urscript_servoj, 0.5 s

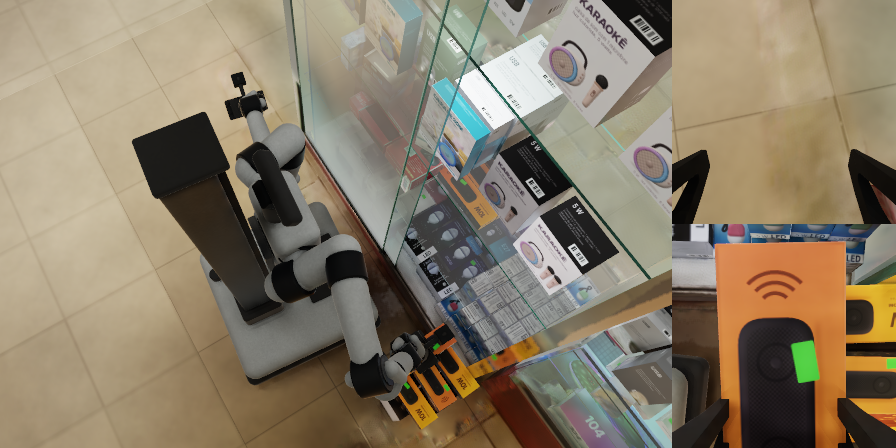R joints -35 95 -84 -111 72 3 7, 282 -393 -131, 41 4 -91, 12 -99 2, 55. L joints 10 -1 85 -99 7 59 -2, 124 629 -199, 6 57 -82, 99 -10 0, 89. Torso joints 200. Base. Camera -45 -480 1554, 14 31 -94, 91 -42 0
servoj([-0.6165, 1.6608, -1.4729, -1.9365, 1.2492, 0.0513, 0.1204]) # right
rq_move(100) # right
servoj([0.1762, -0.0174, 1.4781, -1.7250, 0.1235, 1.0342, -0.0367]) # left
rq_move(3) # left
set_torso([0.200])
set_base([0.000, 0.000, 0.0000])

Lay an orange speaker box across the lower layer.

servoj([-0.5093, 1.5258, -1.4355, -1.8030, 1.2578, -0.0119, 0.1345]) # right
rq_move(215) # right
set_base([0.000, 0.000, 0.0005])
